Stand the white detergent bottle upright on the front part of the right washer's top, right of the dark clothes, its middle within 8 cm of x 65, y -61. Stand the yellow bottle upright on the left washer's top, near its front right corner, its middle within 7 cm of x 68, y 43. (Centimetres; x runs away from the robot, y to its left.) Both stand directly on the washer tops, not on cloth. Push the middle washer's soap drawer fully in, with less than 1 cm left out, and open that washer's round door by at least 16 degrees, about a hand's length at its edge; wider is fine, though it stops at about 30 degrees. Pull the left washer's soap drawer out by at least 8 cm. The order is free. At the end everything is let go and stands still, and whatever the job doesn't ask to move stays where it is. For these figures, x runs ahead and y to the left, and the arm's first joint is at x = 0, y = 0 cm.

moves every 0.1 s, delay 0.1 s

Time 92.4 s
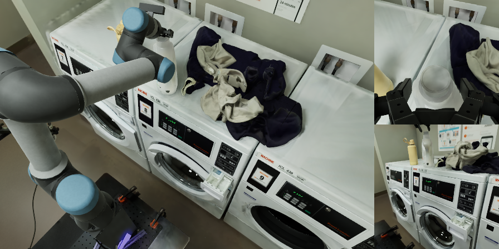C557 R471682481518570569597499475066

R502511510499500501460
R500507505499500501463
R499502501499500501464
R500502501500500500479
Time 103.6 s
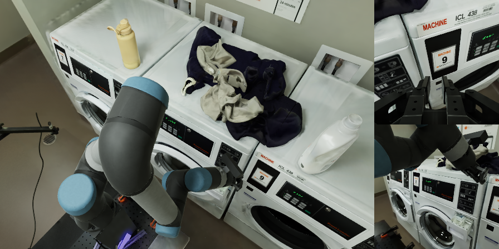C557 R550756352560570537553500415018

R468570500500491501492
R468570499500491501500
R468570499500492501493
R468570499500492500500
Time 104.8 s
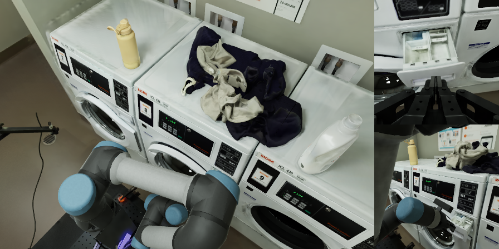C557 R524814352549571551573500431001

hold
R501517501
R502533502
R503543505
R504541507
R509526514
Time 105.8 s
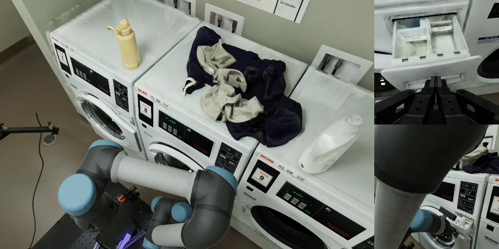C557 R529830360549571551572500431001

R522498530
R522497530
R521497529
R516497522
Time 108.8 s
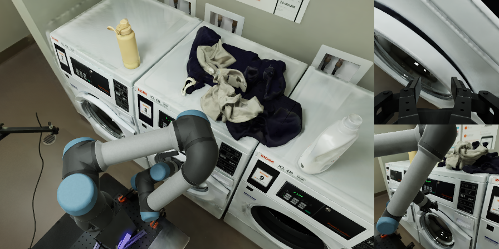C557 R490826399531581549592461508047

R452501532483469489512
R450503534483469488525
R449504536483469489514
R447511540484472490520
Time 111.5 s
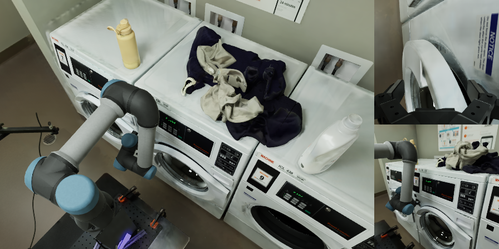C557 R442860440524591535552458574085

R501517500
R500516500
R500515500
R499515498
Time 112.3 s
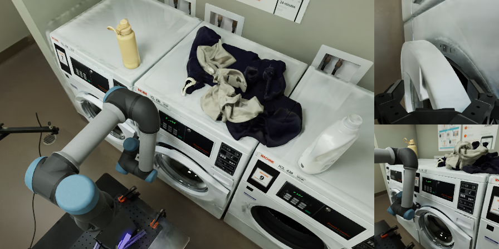C557 R442870439523591534551459576085

R483500470495496503500
R481498464494495504500
R481497462493495504500
R482497460493495504500
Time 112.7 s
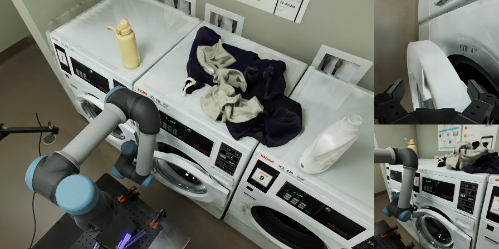C557 R435870428517594529549466581085

R483496461493495504500
R485496461494494504500
R485496460493494504500
R487497464494495503500
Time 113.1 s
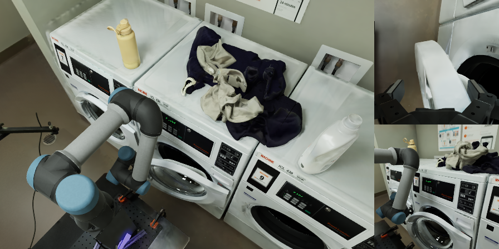C557 R429869413511597521544476586085

R489497468494496503500
R494498482497498501500
R497499492
hold
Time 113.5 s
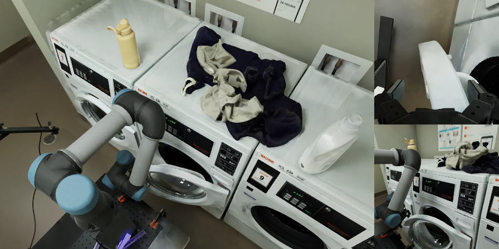C557 R426868404507599516541483590085

hold
hold
hold
hold
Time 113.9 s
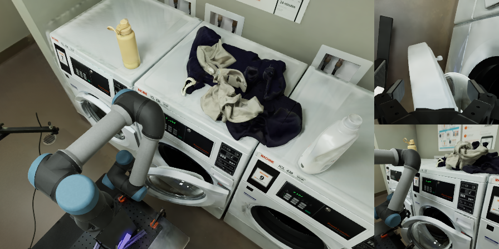C557 R426868404508598516541482589085

hold
hold
R494481502
R489463504
R479446518504508502500
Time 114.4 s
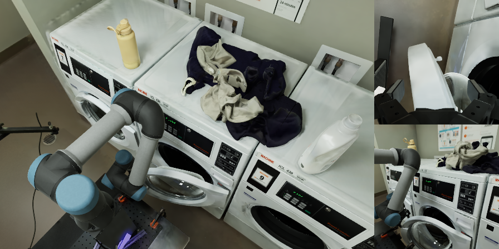C557 R425865404507598516541483590085

R473444532508516504500
R468455548513526507491
R469468555515531508491
R470478559516535509485
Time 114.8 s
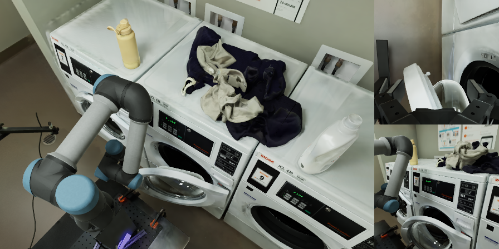C557 R415848415506597524560477576080

R470479560517535509493
R471480560517535509488
R470480560517535508494
R471480560517535508489
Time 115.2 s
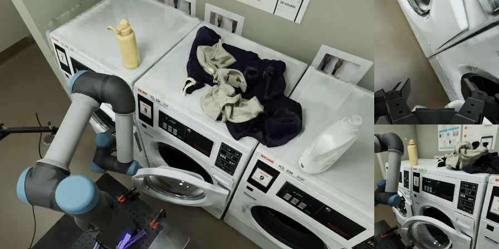C557 R404842435510591540589474537066

R471482561517535508494
R473485562517535509490
R473487562517535509495
R474490562517534509492
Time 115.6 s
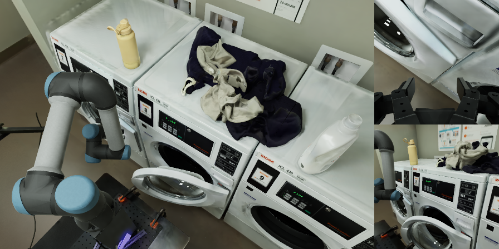C557 R393837456521583551598481490055

R474492562517534509500
R479496551514528507483
R483498540511523506487
R492499520505512503487
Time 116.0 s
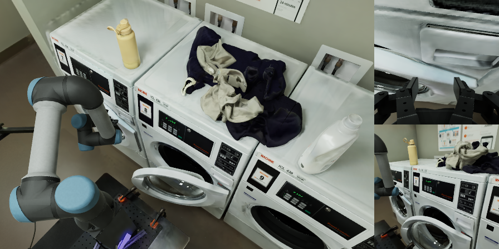C557 R385834476534575556587497451043

R496499509502505501500
hold
R500499502
hold
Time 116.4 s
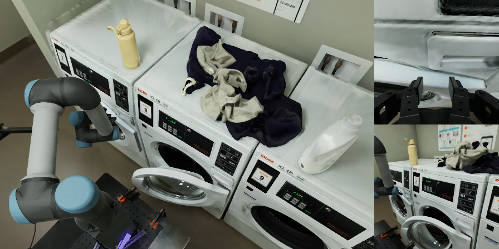C557 R383834480537574556583500444036

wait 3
R506505507
R511510513
R513512515
R511511512
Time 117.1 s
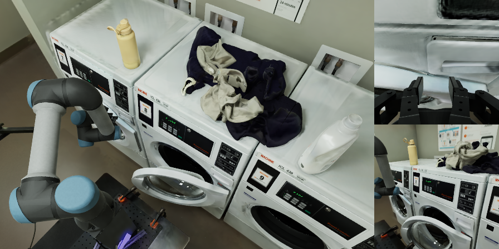C557 R385836483537574556583500445036

R509510510
R508510510
R505507506500500500494
R503504502500500500494
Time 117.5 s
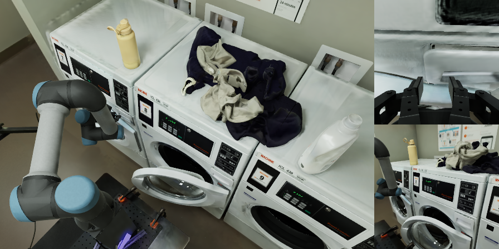C557 R388839487537574556583500445036

R501502499500500500488
R501501499500500500494
R501501499500500500495
R502501499
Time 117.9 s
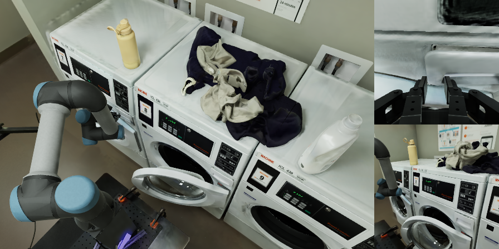C557 R388840487537574556584500445024

R503502498499501500494
R503502498499501500494
R503502498499501500494
R503501498
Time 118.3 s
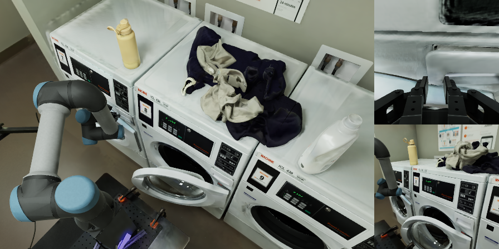C557 R388840488537574556583501445022

R499500494
R495499490
R490499484
R488499481
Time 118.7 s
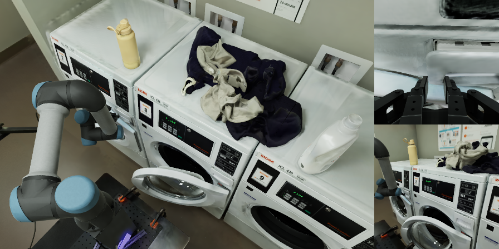C557 R386840486537575556583500445022

R484499476
R482499473
R481499471
R481499472
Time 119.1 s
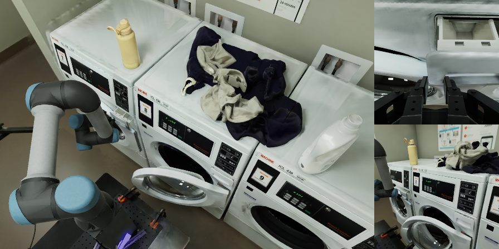C557 R380840477537575556583500444022

R483499474
R485499477
R492499486
R497499493
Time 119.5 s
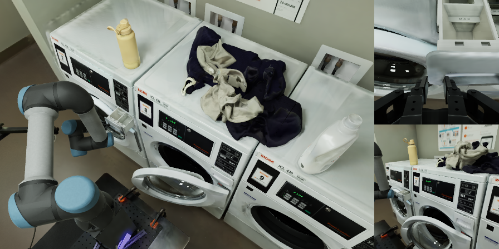C557 R374840469537575556583500444022

R501499498
R501499499
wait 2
R501499499
hold
R501499499500500500524
R501499499500500500524
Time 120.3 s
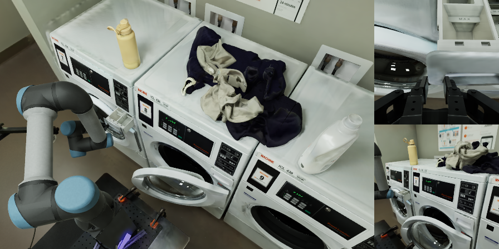C557 R374840468537575556583500444022

R501498499500500500524
R501498499500500499512
R494495491500500500511
R487492482500500500510
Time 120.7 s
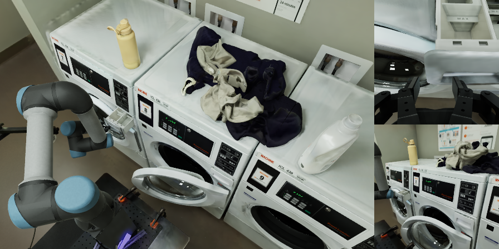C557 R374839467537575555583500444046

R484491476500500500539
R485493477501500500530
R491495486501500500529
R495497495501500501517
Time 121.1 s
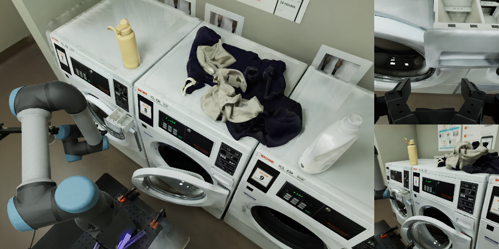C557 R369838459538575555583499444074

R498497502501500500505
R498497502
R498497501
R499498501
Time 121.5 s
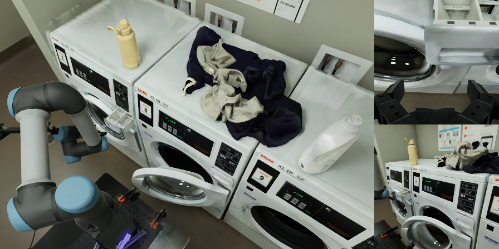C557 R369837458538574555583499444085

R499499501
hold
hold
hold
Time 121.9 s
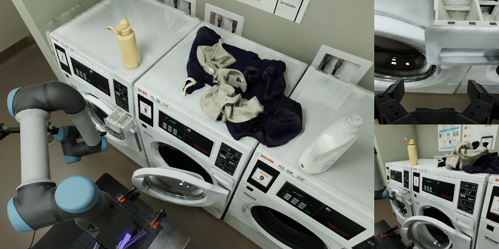C557 R369837459538574555583500444085

hold
hold
hold
hold
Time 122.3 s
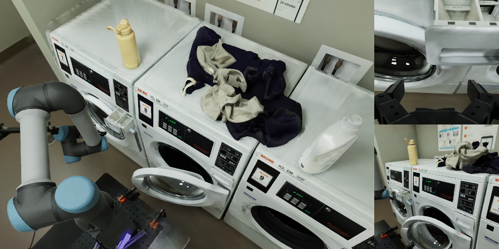C557 R369837459538574556583500444085

hold
hold
hold
hold
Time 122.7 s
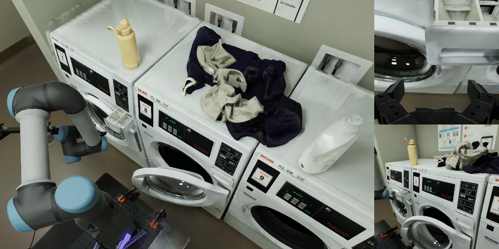C557 R369837459538574556583500444085

done
